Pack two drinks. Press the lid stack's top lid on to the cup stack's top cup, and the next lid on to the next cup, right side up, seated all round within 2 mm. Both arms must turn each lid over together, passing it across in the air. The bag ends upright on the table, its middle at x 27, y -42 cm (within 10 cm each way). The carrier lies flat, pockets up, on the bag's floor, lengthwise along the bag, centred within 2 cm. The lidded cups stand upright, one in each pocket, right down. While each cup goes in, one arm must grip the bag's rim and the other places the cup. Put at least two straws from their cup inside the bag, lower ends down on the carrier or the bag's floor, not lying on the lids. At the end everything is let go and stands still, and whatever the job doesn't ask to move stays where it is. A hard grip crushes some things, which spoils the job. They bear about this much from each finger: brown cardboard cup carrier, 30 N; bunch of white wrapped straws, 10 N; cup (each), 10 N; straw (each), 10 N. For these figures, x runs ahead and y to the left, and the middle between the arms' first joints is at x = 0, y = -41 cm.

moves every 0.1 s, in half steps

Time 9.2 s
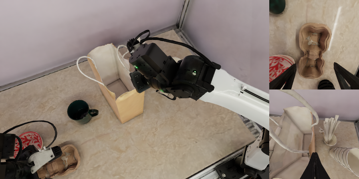C564 R501623328463573558585502552002 L420666254521597510557497418094

L487460485511500490500
L488462483511500490500
L491464485510500492500
L496466489510502493500
L501468494509502495500
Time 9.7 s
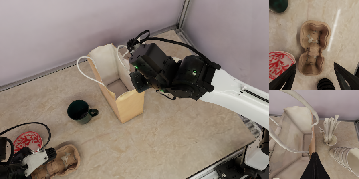C564 R501623328463573558585502552002 L418665253523597512558496419094

L501470494509502495500
L501470494509502495500
L501470494509502495500
L500472496509502495500
L501482498506500496500
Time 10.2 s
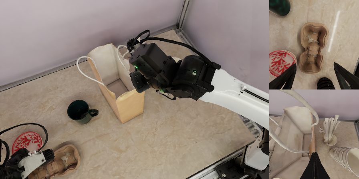C564 R501623328463573558585502552002 L418662252524596514558498418094

L502492501
hold
hold
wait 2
L501520507497506507500
L505540513494514513500
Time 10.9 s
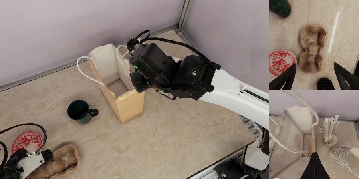C564 R501623328463573558585502552002 L418661252526595515557498418094

L507562519490520517500
L506578520488522521500
L504570520491520520500
L501562516493514519500
L500552515496510518500
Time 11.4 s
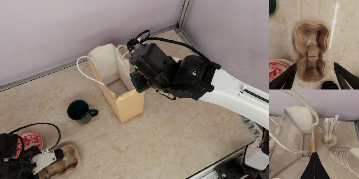C564 R501623328463573558585502552002 L420671254521598507549496413094

L500548513497508516500
L500544509496506514500
L499540506497504512500
L499538506497502512500
L500538504497502512500
